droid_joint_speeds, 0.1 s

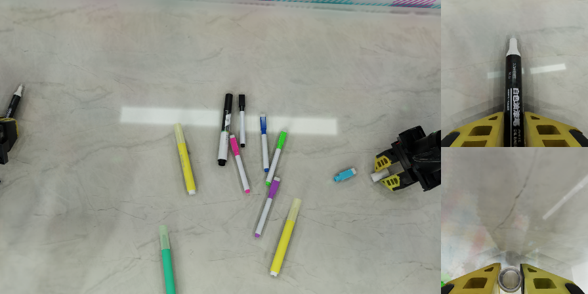R joints -7 127 92 -63 -25 54, 386 -285 17, -8 44 -89, -90 -42 -13, 14. L joints 22 116 54 17 23 20, 456 422 14, 75 -11 -65, -14 -99 0, 14. Camera 149 3 755, 35 1 -94, 4 -100 0

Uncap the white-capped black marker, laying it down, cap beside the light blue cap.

[0.00, 0.00, -0.01, 0.02, 0.00, 0.00, 0.72, -0.01, 0.00, -0.01, 0.02, -0.02, 0.00, 0.72]
